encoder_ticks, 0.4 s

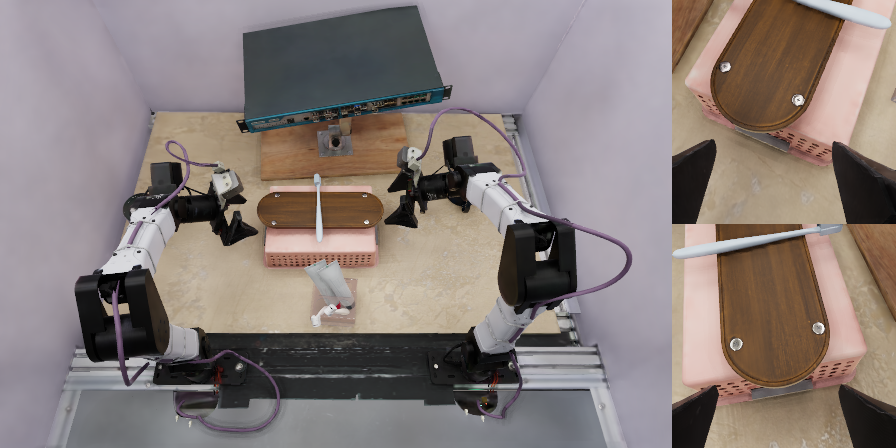R joints 7 98 70 -34 -60 -56, 351 -124 143, 11 89 -44, 99 -15 -6, 88. L joints 7 80 53 -31 59 54, 315 210 152, 36 -82 -44, -91 -40 1, 88. Camera -160 17 970, 48 -1 -88, 0 -100 1
2127,3166,2841,1667,1365,1411,88,2133,2964,2654,1692,2724,2667,88

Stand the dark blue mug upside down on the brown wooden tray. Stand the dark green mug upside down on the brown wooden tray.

2123,3161,2851,1667,1357,1402,88,2136,2959,2657,1684,2733,2674,88
